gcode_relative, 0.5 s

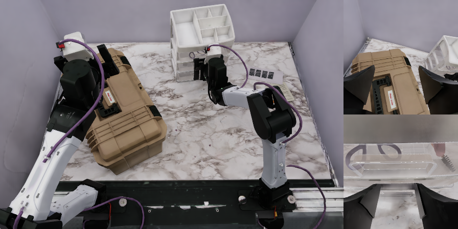R 552 -110 95, 95 16 -27, 16 -99 1, 66. L 343 264 384, 98 16 -8, 17 -97 19, 87. Camera -165 41 952, 49 -1 -87, -2 -100 0

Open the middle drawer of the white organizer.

T1 G91 G1 X-38.8 Y-10.1 Z-0.2 A0.1 B-0.2 C0.1 S86.8
